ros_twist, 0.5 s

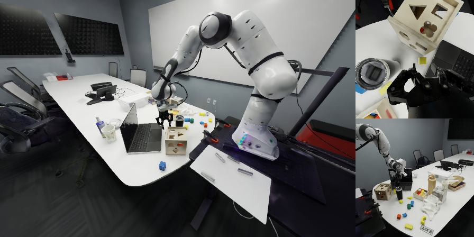R 501 157 98, -36 10 -93, 28 96 0, 56. Camera 1 611 610, 55 -64 -54, -75 -66 3

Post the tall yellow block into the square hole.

twist: {linear: {x: -0.028, y: 0.019, z: -0.083}, angular: {x: 0.01, y: 0.01, z: -0.02}}
gripper: {position: 0.056}
